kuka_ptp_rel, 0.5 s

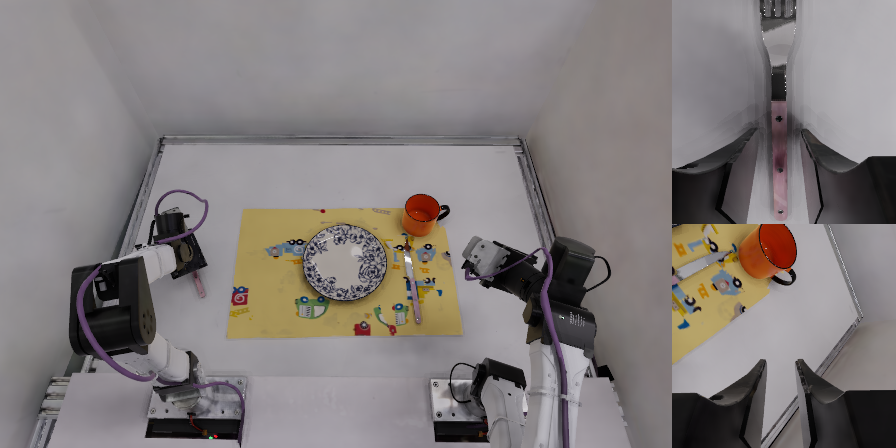R joints -19 38 44 -44 -38 -73, 237 -303 240, 78 39 -49, 63 -45 64, 23. L joints 11 92 40 -6 -8 -14, 313 382 18, 47 24 -85, 46 -89 0, 33. Camera -136 -9 965, 52 2 -85, 1 -100 -1

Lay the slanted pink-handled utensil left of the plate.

R: GRIP(22.5)
L: PTP_REL {A1 -0.10, A2 -2.39, A3 0.57, A4 -2.34, A5 -0.01, A6 0.02}
L: GRIP(0.0)
